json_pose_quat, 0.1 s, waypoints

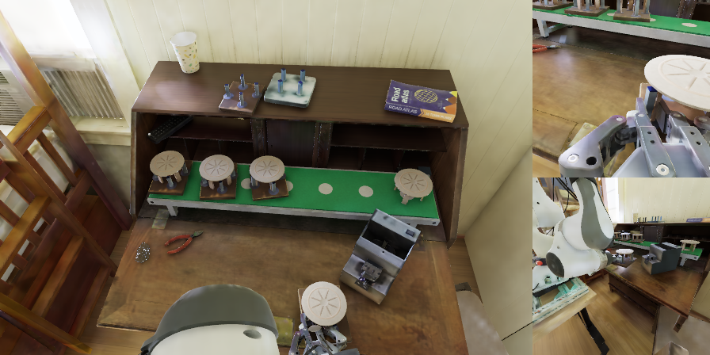R 245 -281 87, 94 15 -29, 17 -99 3, 17. Camera -18 -202 947, 64 -1 -77, -6 -100 -4
{"arm": {"position": [0.245, -0.281, 0.087], "rotation": [0.040, -0.801, -0.076, -0.593], "gripper": 0.017}}

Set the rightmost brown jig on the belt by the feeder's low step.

{"arm": {"position": [0.230, -0.307, 0.067], "rotation": [0.039, -0.784, -0.069, -0.616], "gripper": 0.000}}
